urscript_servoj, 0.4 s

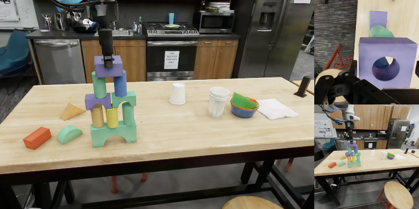R joints -8 2 -23 -100 1 103 39, 505 -287 293, 1 -1 -100, 94 34 0, 87. Camera -56 -476 487, 87 7 -50, 9 -100 3
servoj([-0.1322, 0.0345, -0.3961, -1.7398, 0.0244, 1.8002, 0.6893])
rq_move(1)

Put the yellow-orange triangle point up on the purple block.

servoj([-0.1161, 0.0159, -0.3508, -1.6203, 0.0160, 1.6503, 0.7408])
rq_move(0)
